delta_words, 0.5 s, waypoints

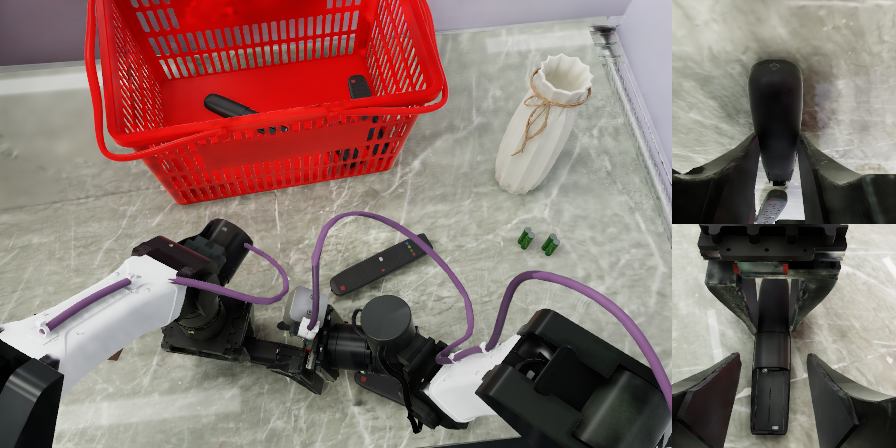R -81 825 225, -95 26 19, 19 -1 98, 54. L -135 849 233, 0 100 -1, 19 1 98, 32. Camera 870, 0 90 44, 100 0 0

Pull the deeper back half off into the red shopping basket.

R left 15 down 20 cw 1 close 1 L right 0 close 32
